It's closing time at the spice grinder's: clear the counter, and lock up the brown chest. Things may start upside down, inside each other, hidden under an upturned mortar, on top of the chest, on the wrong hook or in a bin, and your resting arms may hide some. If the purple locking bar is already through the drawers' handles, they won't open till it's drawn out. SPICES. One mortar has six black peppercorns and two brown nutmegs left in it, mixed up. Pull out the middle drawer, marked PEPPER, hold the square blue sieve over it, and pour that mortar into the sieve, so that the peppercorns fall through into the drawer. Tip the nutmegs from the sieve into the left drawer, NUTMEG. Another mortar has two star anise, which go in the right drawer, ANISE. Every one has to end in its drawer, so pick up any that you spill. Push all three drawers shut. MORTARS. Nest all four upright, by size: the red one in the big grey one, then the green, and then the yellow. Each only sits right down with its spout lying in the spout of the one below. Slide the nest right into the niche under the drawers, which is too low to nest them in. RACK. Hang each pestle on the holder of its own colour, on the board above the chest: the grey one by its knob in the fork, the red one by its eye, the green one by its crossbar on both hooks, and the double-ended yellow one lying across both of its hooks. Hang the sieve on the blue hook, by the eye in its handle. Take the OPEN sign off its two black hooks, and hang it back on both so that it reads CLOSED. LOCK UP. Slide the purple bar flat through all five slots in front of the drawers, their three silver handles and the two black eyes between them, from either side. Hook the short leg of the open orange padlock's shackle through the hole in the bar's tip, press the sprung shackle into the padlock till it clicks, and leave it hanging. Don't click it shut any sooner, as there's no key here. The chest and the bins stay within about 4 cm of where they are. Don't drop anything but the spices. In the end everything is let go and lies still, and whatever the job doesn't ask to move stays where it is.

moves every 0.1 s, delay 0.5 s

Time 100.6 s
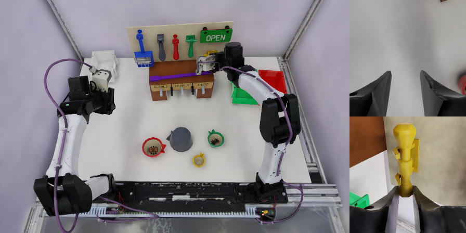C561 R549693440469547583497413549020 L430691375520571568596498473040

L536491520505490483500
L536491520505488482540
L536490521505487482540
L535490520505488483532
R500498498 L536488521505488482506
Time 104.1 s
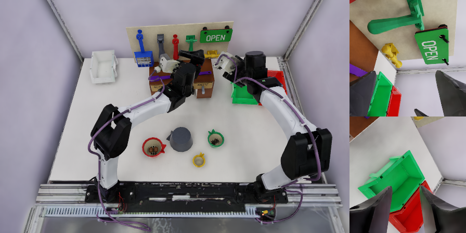C561 R563686407479555581554438557041 L520672419510511599527404508083

R517513456486516521500 L508483510505493488500
R516512458486515520500 L505488512503495492500
R512511460487514518500 L502490515502497495500
R505509470490509514500 L500491512502498497500
R503509473491508512500 L498493507
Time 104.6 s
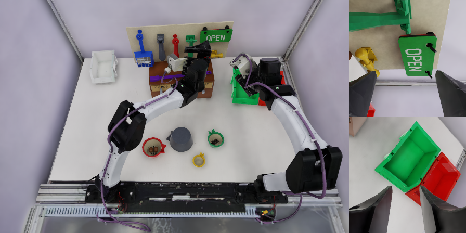C561 R573687395484560578577458548041 L527668426501503600507400503083

R502508475491507511500 L498496503
R503506478492506509500 L498495503
R503505478493505508500 L498495503
R501504480494505508500 L498495503
R501505480494504507500 L498496503
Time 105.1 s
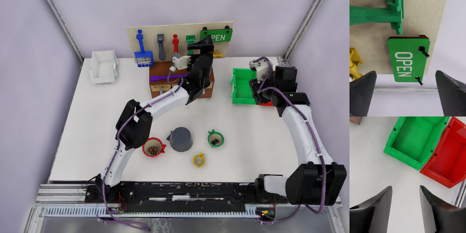C561 R580689384485565575591479536041 L530666430497500600498400500083

R499504483494503506500 L498499502
R499504483494503506500 L497502502
R500504483494503506500 L497503502
R501503482494504506500 L498503502
R500503483495503505500 L499502501
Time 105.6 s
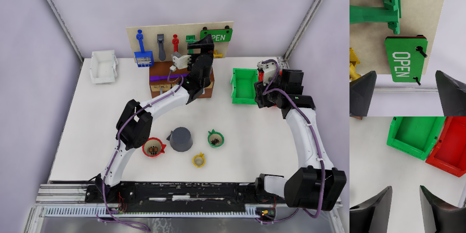C561 R582691380484567572594489531041 L530665430497499600497400499083

R498503486496502504500
R496503488496501503500
R496503490496501503500
R497503490496500502500
R497502491497500502500
